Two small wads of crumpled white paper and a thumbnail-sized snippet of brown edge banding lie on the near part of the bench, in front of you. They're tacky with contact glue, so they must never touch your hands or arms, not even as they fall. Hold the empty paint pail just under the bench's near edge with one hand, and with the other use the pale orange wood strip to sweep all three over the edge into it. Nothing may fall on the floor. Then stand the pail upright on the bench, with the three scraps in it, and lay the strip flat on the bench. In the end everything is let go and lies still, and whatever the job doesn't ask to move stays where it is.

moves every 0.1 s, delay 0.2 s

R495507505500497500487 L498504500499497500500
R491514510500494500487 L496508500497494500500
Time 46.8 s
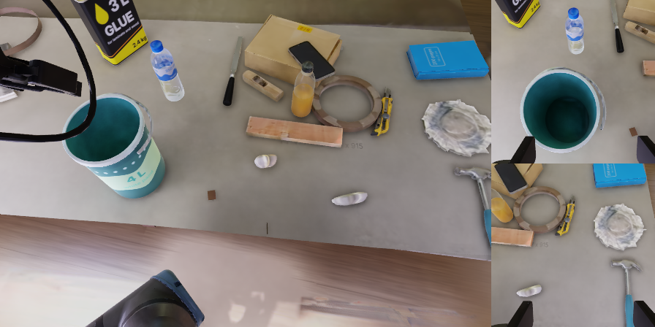C561 R597587310504588547600499492087 L423584329505586550599502486087

R481530521499487500489 L493516500495489500500
R475540528499482500500 L491520500493486500500
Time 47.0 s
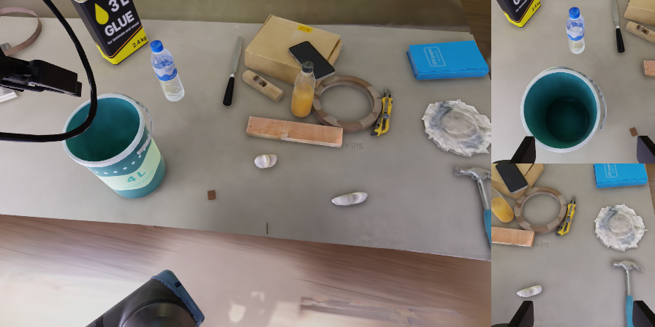C561 R596588311503588547600500494080 L422585328504587550599502488087

R468551535499478500500 L488525500492483500500
R467553536499477500500 L487527500492482499500
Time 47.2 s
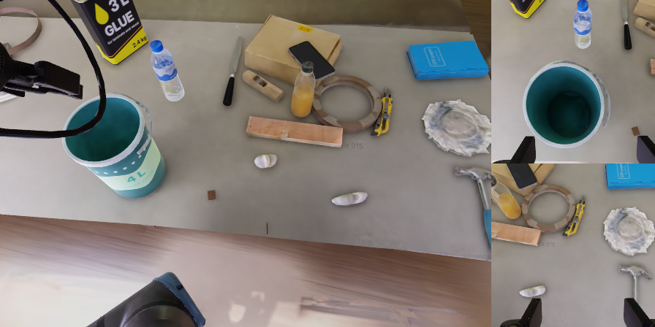C561 R593594315499588547600500502074 L421588328500588547600502495087

R466555537499476500500 L487528500492481499500
R466554537499476500500 L488528499492480498500
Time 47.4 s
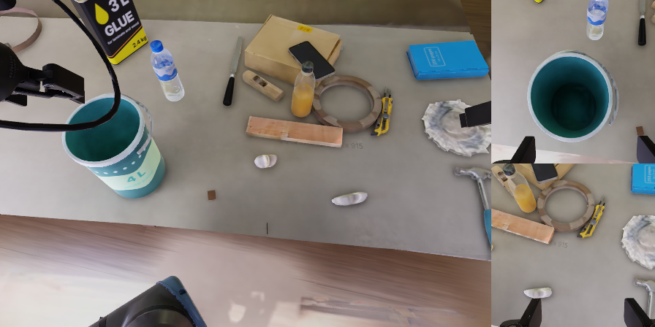C561 R587603322493588546599500517074 L419592328496591542600502506087

R466554537499476500500 L488527499491480498500
R466554537499476499500 L487528499491481497500
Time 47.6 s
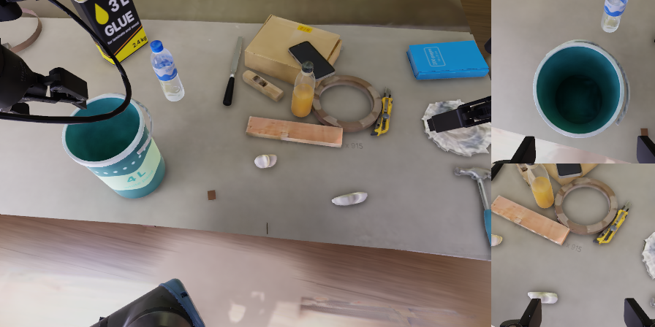C561 R581613329486589544595500532074 L416598328492593537598502518087

R466555537499476499500 L488527500492481496500
R466555537499476499500 L488527500492481496500
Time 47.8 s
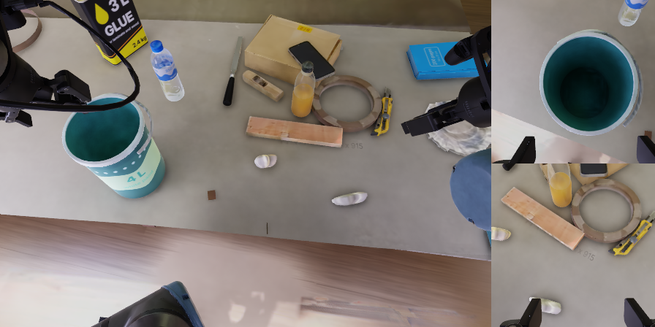C561 R575622336479589541589500546074 L414603328489595530595502530087

R466554537499476500500 L488528499492480495500
R465553538499476500500 L488528499492481495500
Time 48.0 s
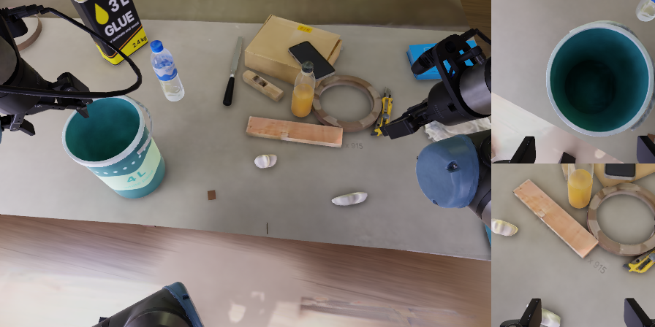C561 R568632342474589537581500559074 L412607328488596524591501542087

R465553537499476499500 L488527499494480495500
R465553537499476499500 L488527499494481495500
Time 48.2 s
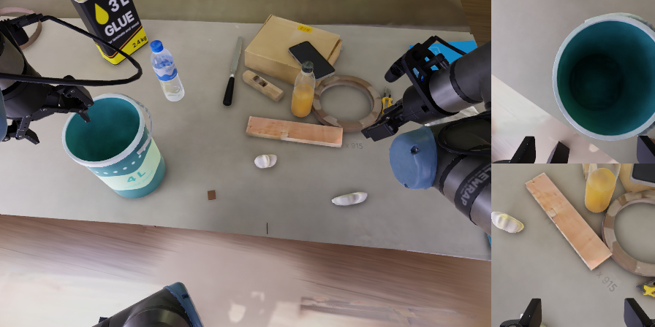C561 R562642349469590532571500570074 L410612328488598517585501552087

R466553537500476499500 L488527499494480494500
R466554538500476500500 L488527500494481493500
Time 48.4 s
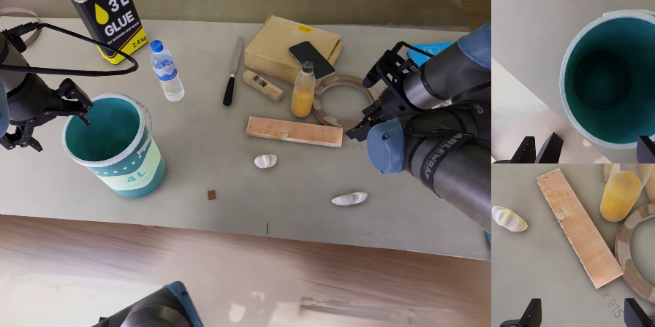C561 R556652356465590526560500580074 L408617328489599512578501562087

R468551536500477499500 L489526500494481493500
R469548534500478499500 L489525500495483493500
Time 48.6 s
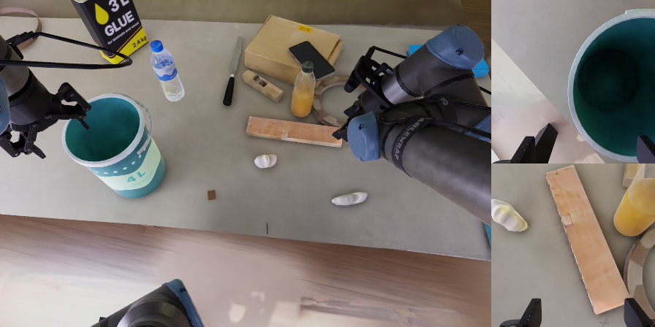C561 R550662363462590520547500588074 L405622328492599507570500572087

R476537525500483499500 L492519499496486495500
R482528518499488500500 L494514500498490496500
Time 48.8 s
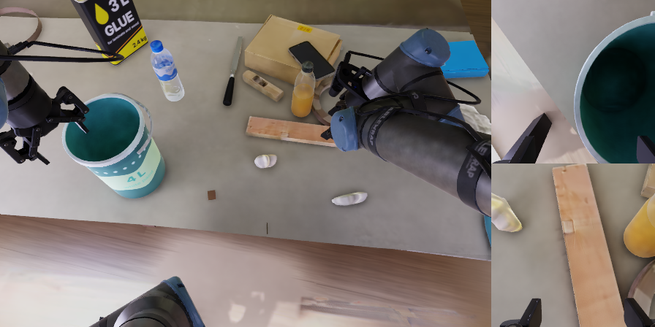C561 R544671369460590514533500594074 L403627328496600503561500579087

R492513509499494500500 L497507500499495498500
R496506504 L498504500
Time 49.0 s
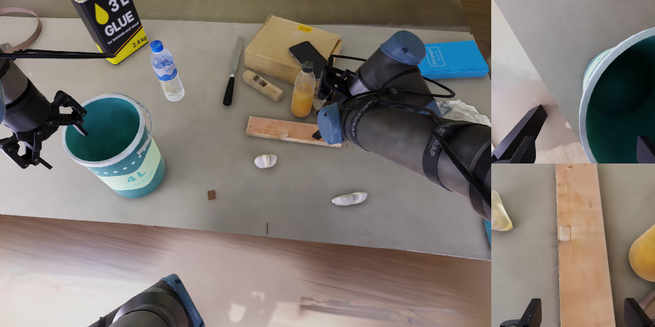C561 R540678374459591510523500597074 L402630328499600500554500584087

hold
hold
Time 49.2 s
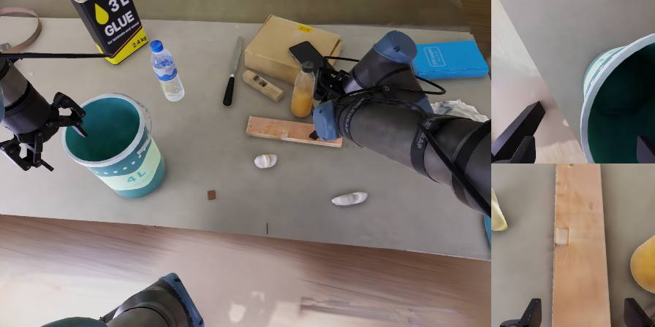C561 R538680375458591508520500598074 L401631328500600500552500586087

hold
hold
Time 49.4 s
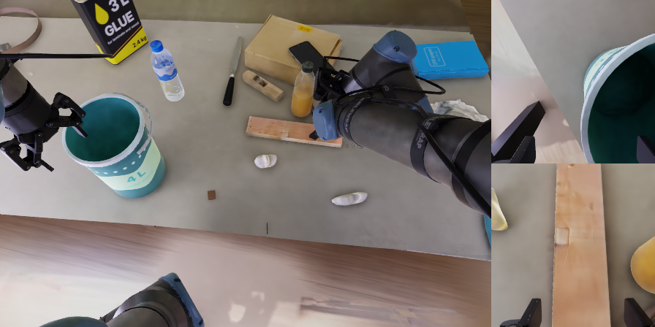C561 R538680375458591508519500598074 L401631328500600500551500586087

R500505500 L499508500
R499510500 L498516500
R499514500 L499518500
R499515499 L499513500
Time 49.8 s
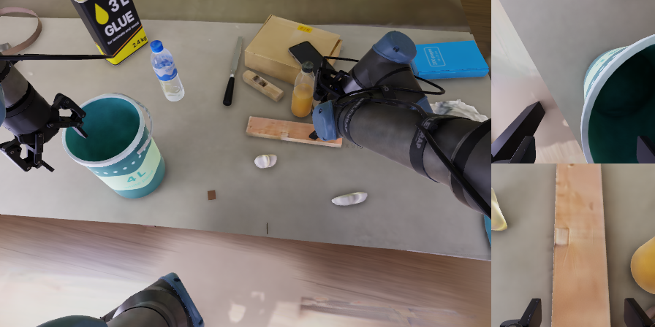C561 R538681375458591508519500598074 L401633328500600500551500586087

R500513499 L500509500
R501510499 L500508500
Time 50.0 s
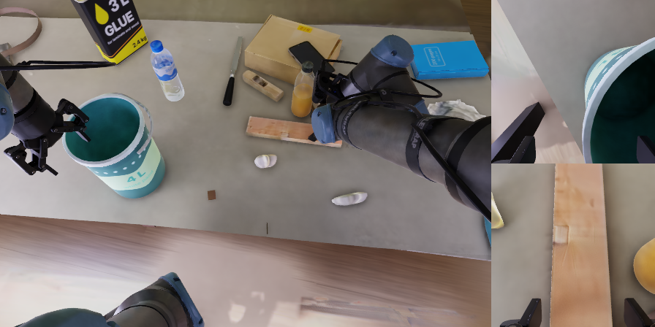C561 R538683375458591508519500598074 L401636328500600500551500586087

R501507500 L500507500
R501506500 L500507500
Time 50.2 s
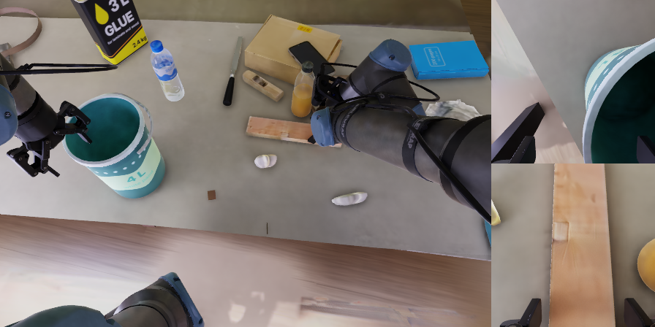C561 R538685375458591508519500598074 L401638328500600500551500586087

R500505499 L500507500
R501505499 L500507500
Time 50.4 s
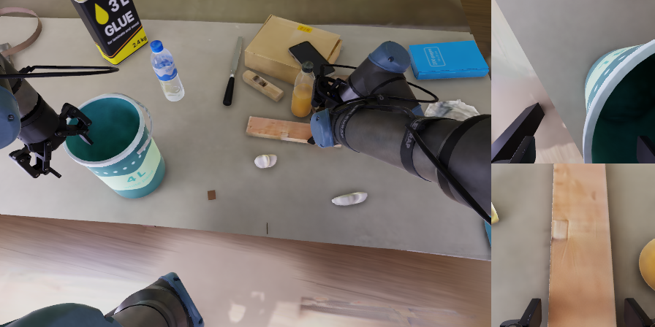C561 R538686375458591508519500598074 L401639328500600500551500586087

R501504499 L500504500
R501502500 L500502500
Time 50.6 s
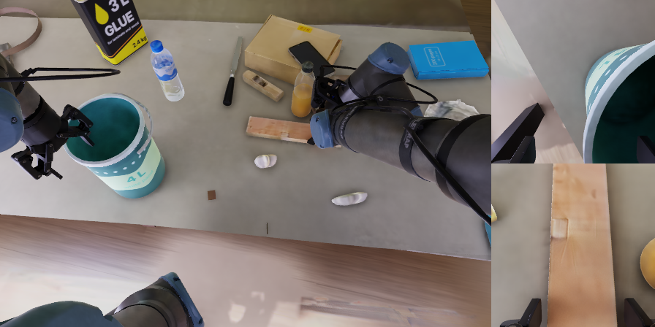C561 R538687375458591508519500598074 L401640328500600500551500586087

hold
hold
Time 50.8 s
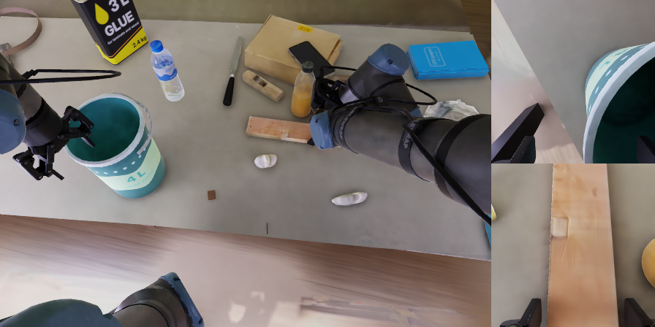C561 R538688375458591508519500598074 L401641328500600500551500586087

R500500500500501500460 L500500500500500500460
R500500500500501500460 L500500500500500500460
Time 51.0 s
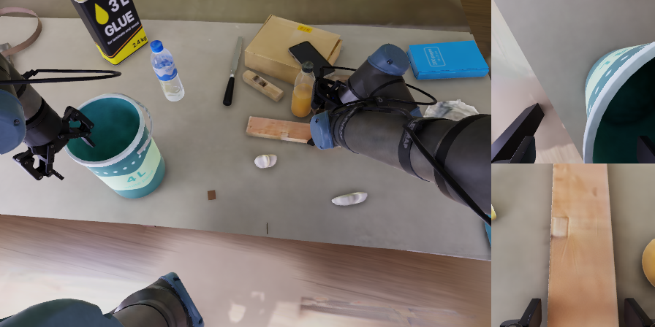C561 R538688375458591508519500598074 L401641328500600500551500586087

R500500500500501500460 L500500500500500500460
R500500499500500500460 L500500500500500500460
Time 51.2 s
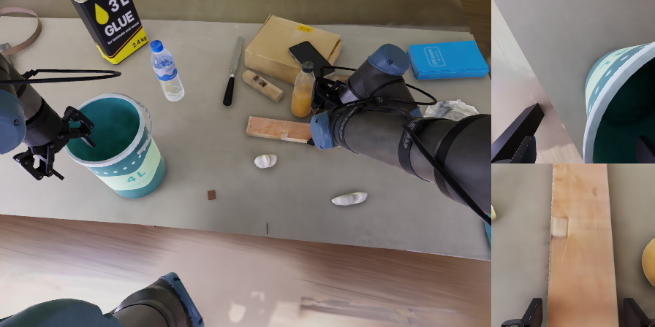C561 R538688375458591508520500598066 L401641328500600500551500586079

R500500499500500500460 L500500500500500500460
R500500500500500500460 L500500500500500500460
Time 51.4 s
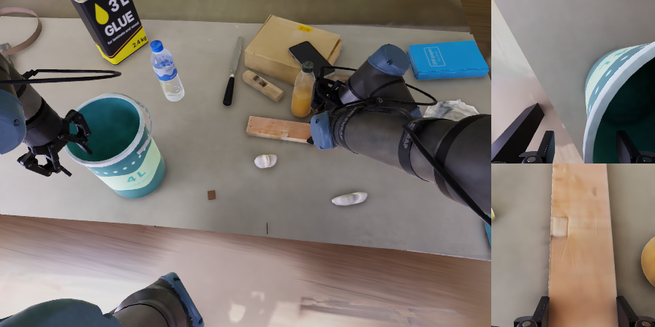C561 R538688375458591508520500598060 L401641328500600500551500586052

L500500500500500500468
L500500500500500500482
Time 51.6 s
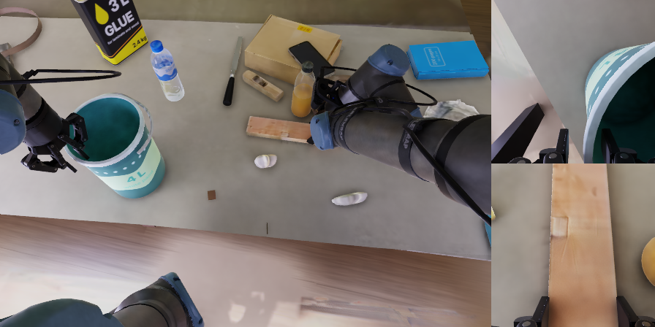C561 R538688375458591508520500598060 L401641328500600500551500586025

L500500499500500500491
L500500499500500500491
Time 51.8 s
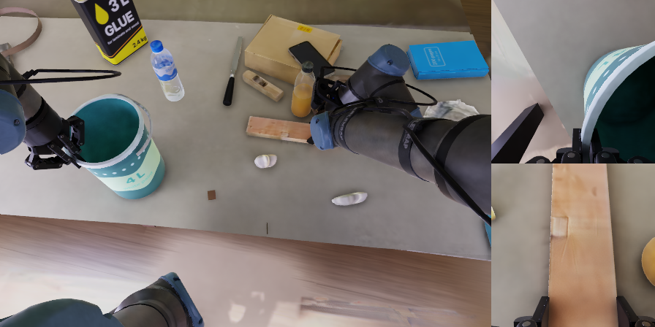C561 R538688375458591508520500598060 L401641328500600500551500586009

L500500499500500500491
hold
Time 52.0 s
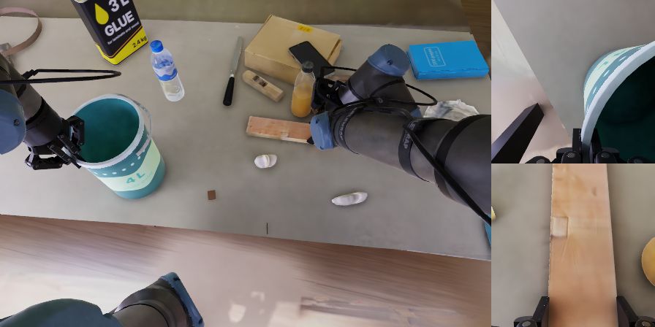C561 R538688375458591508520500598060 L401641328500600500551500586009

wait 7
R500495500 L504491498
R500489500 L508482496
R505479496 L520467491
R510471493 L529459487
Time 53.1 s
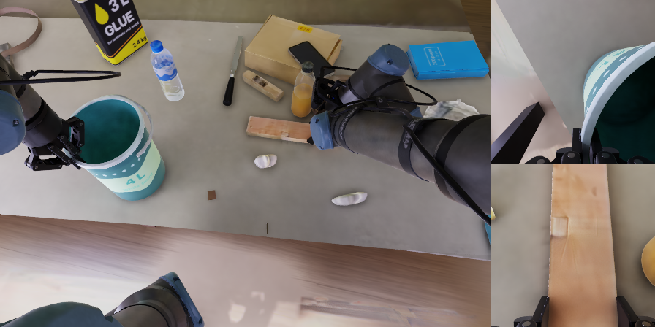C561 R538687375459591508520501598060 L402640327501600499552500586009

R522469484501499500490 L547467478501499501491
R529471477501498500490 L557481472501498501491
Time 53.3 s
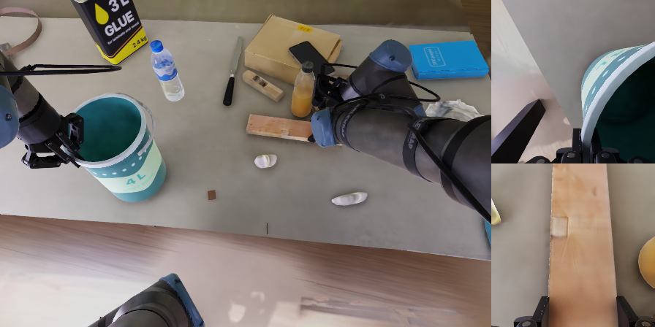C561 R539684375459591508520501598060 L405634325501600499551500586009

R536474472 L567494466
R538475472500498499490 L567497466500498500491
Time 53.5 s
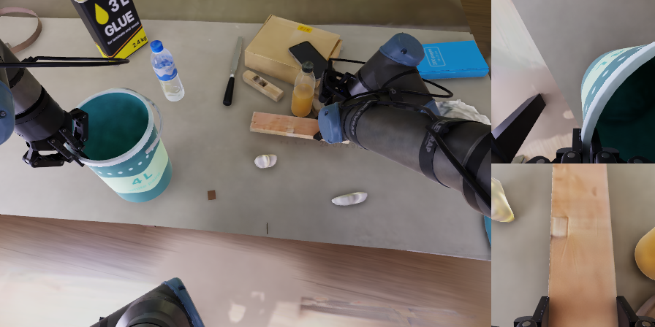C561 R543678372459591508519500598060 L414628320500600500551500586009

R541480471500498499490 L567499464
R542484471500497499490 L566500463
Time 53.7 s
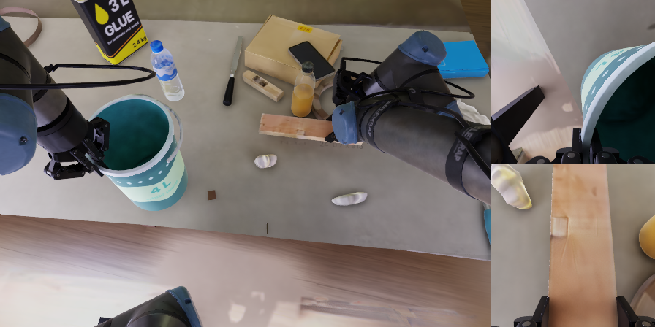C561 R549674367459591508518500598060 L426628314500600500550501587009

R543490471 L564501459501499500491
R543493471501498500490 L563502457501498500491
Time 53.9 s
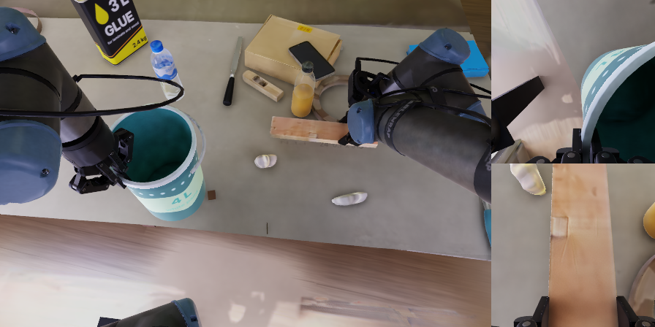C561 R557670361459591507517500599060 L438628307500600499549501587009

R544496471501498500490 L559503453
R545498471501497500490 L558503451500498499491
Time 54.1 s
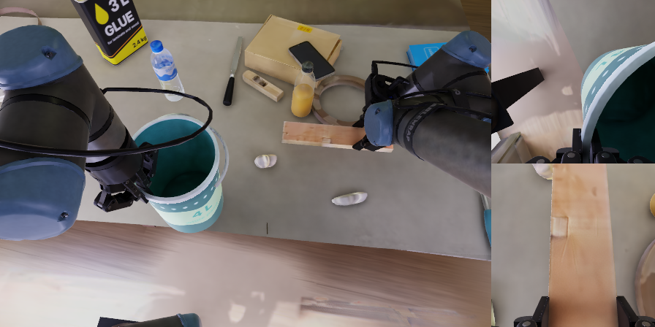C561 R565669356460591507515500599060 L450628299500600499549501587009

R542502472 L554504447
R540506472500498499490 L553504445
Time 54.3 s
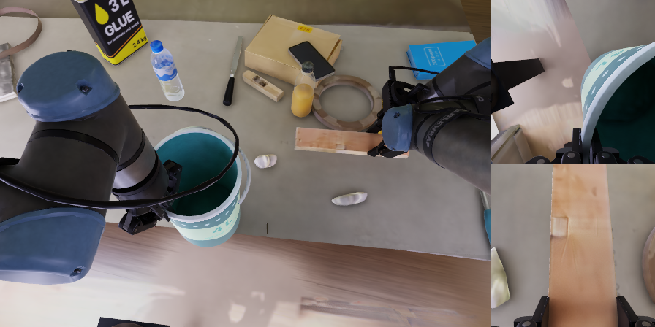C561 R573668351460591507514499599060 L460629291499600500547501588009

R530514476 L550505443501499500491
R524520479 L549505442
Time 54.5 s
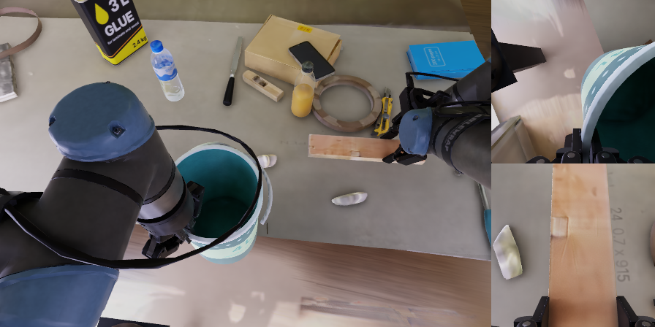C561 R580669346460591506513499599060 L470630281500600499547501588009

R514526485 L548507441501498500491
R509528488501499500490 L548507441
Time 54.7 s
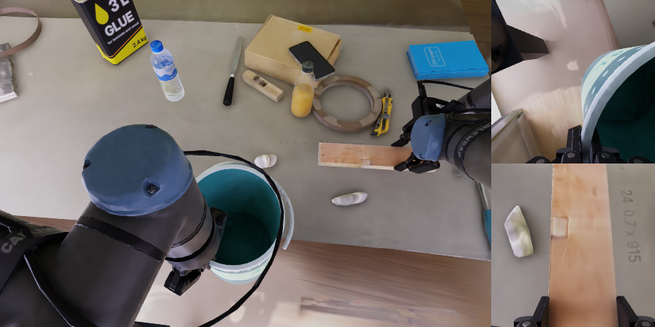C561 R586672342460592506512499599060 L479631270500600500546500589009

R503527492 L548519446500498500491
R501526493 L546530451
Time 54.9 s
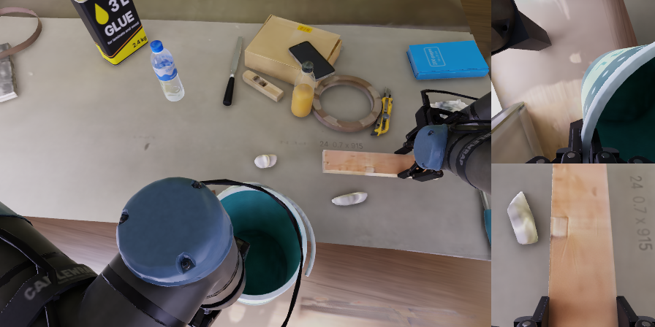C561 R588676339460592506512499599060 L488632259500600500545500589009

R500521495 L539550467
R500518495 L532561478
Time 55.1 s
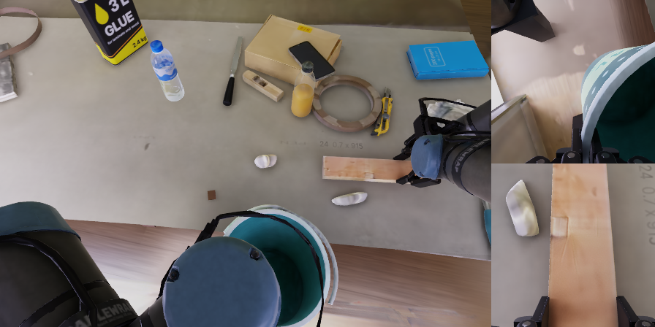C561 R589681338460592506511498599060 L496636249499600500544500590009

R500510497 L524571491
R500505498 L522572495
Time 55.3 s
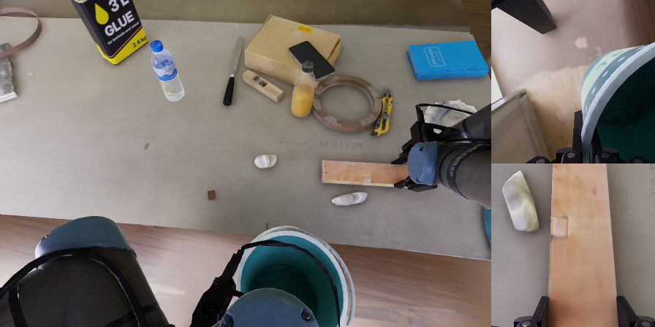C561 R589685337460592506511498599060 L503645243500600500544500590009

L519573498
L520573498
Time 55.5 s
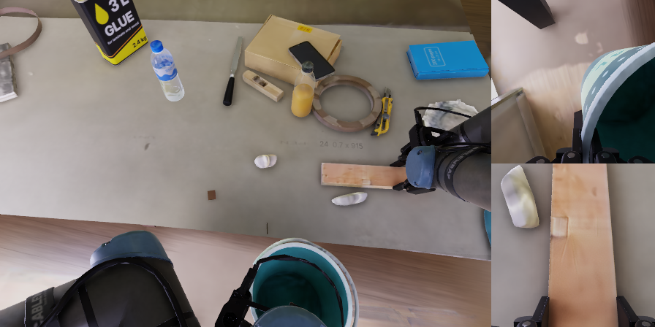C561 R589687337460592506511498599060 L507658242499600500544500590009

L519573497
L520573498
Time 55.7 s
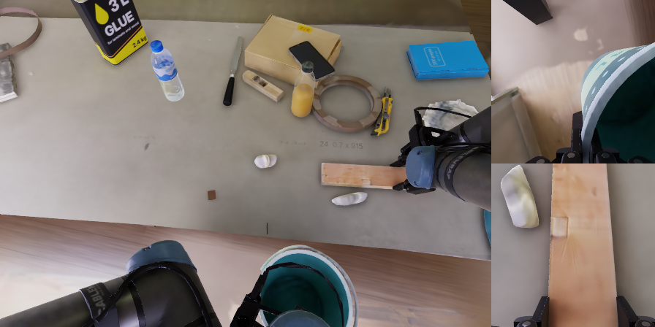C561 R589687337460592506511498599060 L511672241499600500544500590009

L519573497
L520574498
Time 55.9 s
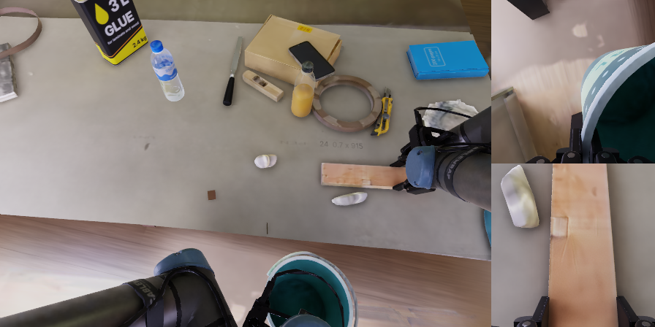C561 R589687337460592506511498599060 L514685241500600500544500590009

L525557504
L531540512
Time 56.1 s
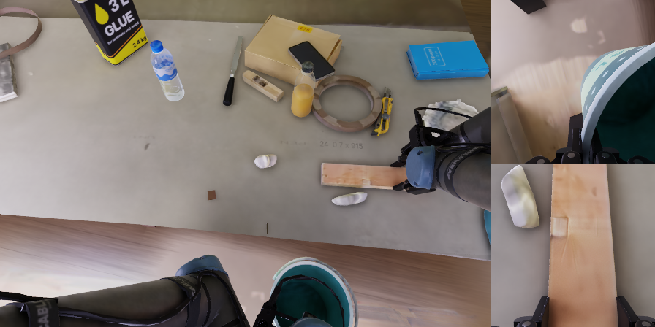C561 R589687337460592506511498599060 L517698241500600500544500590009

L537515520
L536505522
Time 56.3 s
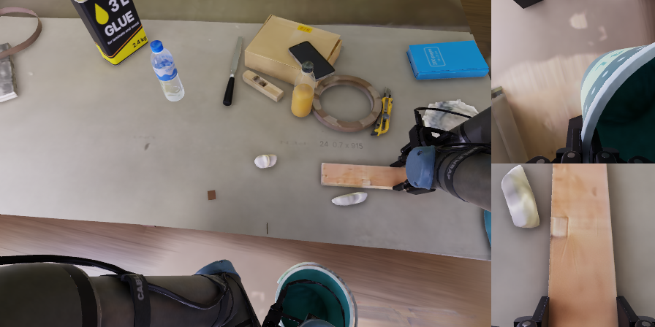C561 R589687336460592506511498599060 L522709241499600500544500590009

L536496524
L535497524
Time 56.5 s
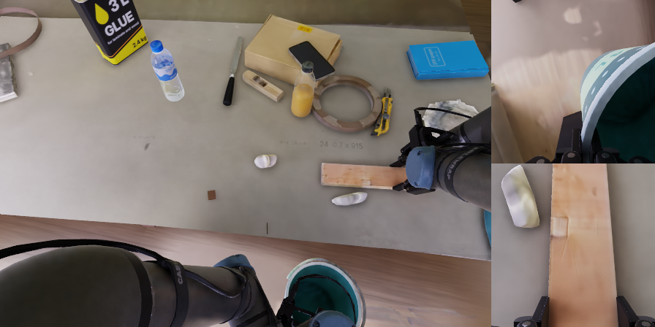C561 R589687336460592506511498599060 L528712245499600500544500590009

L531497521
L527498518
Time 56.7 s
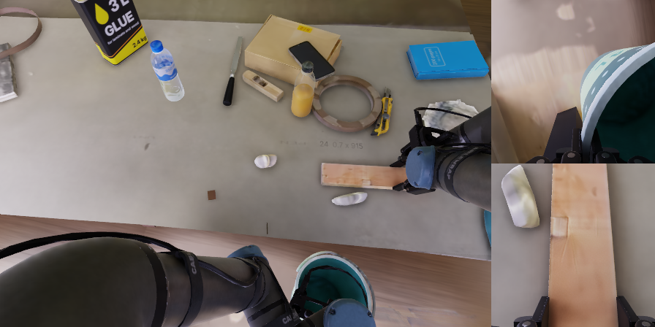C561 R589687336460592506511498599060 L534711249499600500544500590009

L516499510
L508500504
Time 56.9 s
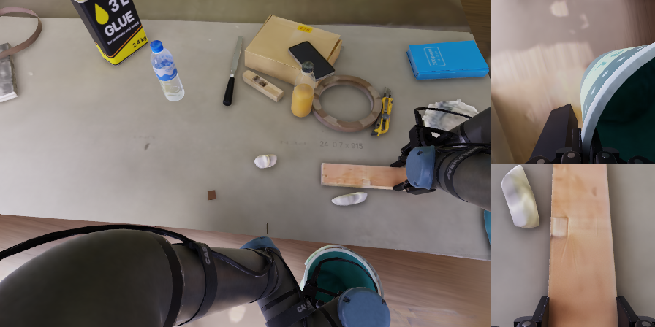C561 R589687336460592506511498599060 L540711254499600500544500590009

hold
hold
